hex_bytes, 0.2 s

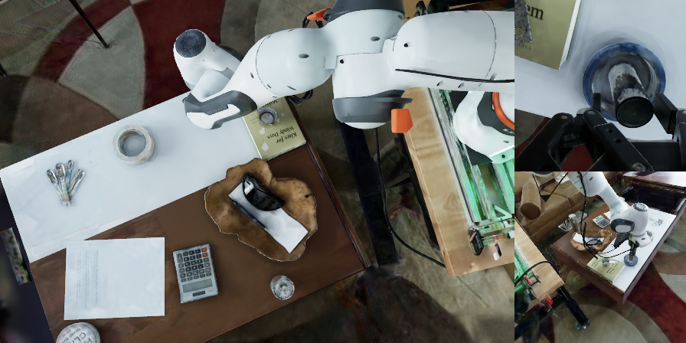R -142 1209 456, 1 100 0, -76 0 -65, 56. Camera 1271, 0 98 20, 100 0 0

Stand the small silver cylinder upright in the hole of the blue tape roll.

8078017908008008005CB
